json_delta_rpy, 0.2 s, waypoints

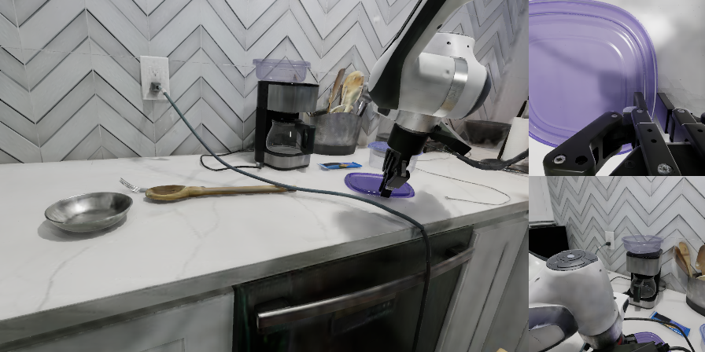R 439 -291 19, 24 -6 -97, -72 66 -22, 16. Camera 40 327 257, 79 -52 -31, -54 -84 6

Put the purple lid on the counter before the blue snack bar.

{"arm": {"position": {"x": -0.5, "y": 0.7, "z": 4.0}, "rotation": {"roll": 0.1, "pitch": 0.1, "yaw": -0.1}, "grip": 0.66}}
